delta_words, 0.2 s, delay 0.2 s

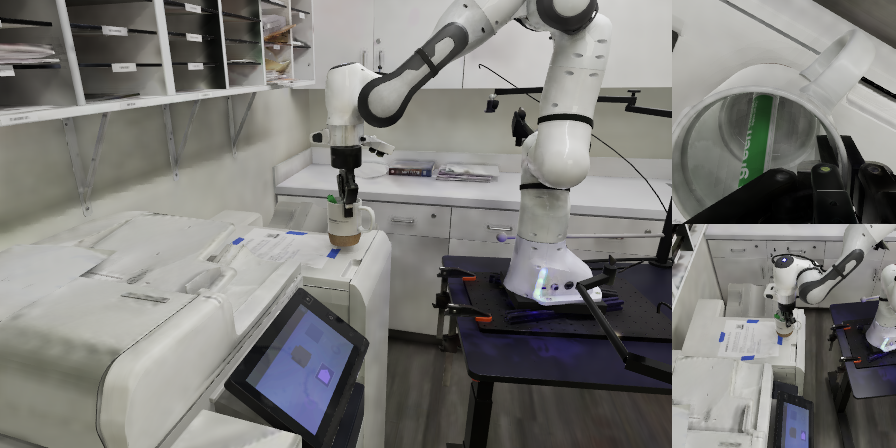R 28 354 1049, 3 100 -2, 20 -2 -98, 8. Camera 454, 0 35 94, 100 1 0

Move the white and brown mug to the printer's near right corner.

R right 25 up 2 away 21 tipaway 1 ccw 22 tipleft 2 close 8
